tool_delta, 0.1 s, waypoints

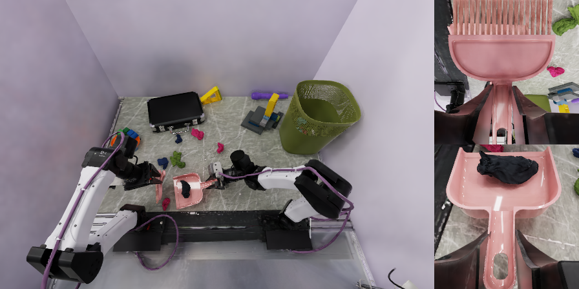R -22 777 267, -92 35 -17, -20 -7 98, 26. L -213 679 252, 24 97 8, -20 -3 98, 22. Camera 858, 2 86 52, 100 -2 0

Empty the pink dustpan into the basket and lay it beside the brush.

R498501502499500499474 L507494504503504497478
